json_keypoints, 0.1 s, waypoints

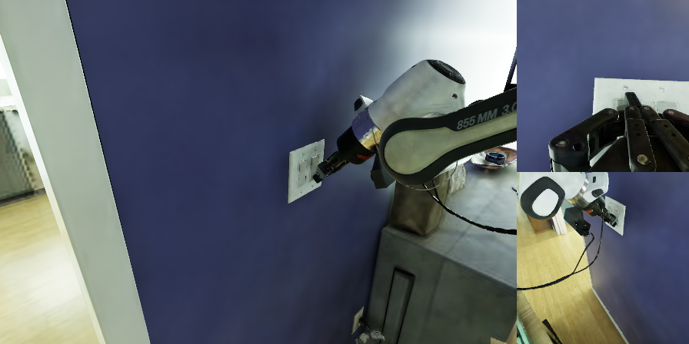R 580 -165 348, 63 -13 -77, 19 98 -1, 0. Camera 328 463 669, 51 -75 -42, -83 -56 -1
{"arm": {"points": [505.0, -149.8, 439.8, 578.5, -175.1, 347.8, 582.2, -155.5, 347.6]}}

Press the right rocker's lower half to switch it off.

{"arm": {"points": [514.5, -148.9, 441.5, 587.1, -174.1, 348.8, 591.1, -154.2, 348.8]}}
